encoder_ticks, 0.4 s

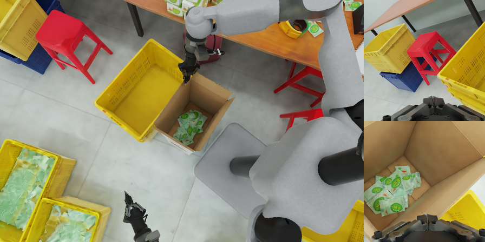R joints -133 -60 87 75 33 28 -61, 522 -51 151, -13 40 -91, 54 80 27, 0. L joints 127 -34 -75 -106 -25 -16 21, 408 476 131, 88 -28 -39, -46 -68 -57, 0. Camera 305 228 1072, 12 -15 -98, -77 -64 0
534,1365,3033,2902,2420,2371,1357,0,3496,1663,1194,848,1761,1867,2288,0

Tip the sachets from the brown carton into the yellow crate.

597,1401,3058,3012,2296,2414,1317,46,3425,1723,1311,939,1848,1767,2201,0
